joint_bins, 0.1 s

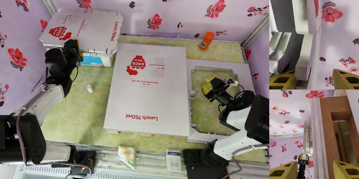R joints -32 101 18 78 -69 88, 335 -326 131, 80 61 -3, -4 1 -100, 42. L joints -1 89 52 26 7 -89, 486 278 235, 97 -13 -19, 19 -2 98, 38. Camera -6 10 803, 41 1 -91, -1 -100 -2

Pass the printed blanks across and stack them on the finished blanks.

128 128 128 128 128 128 115 128 132 146 98 127 129 129
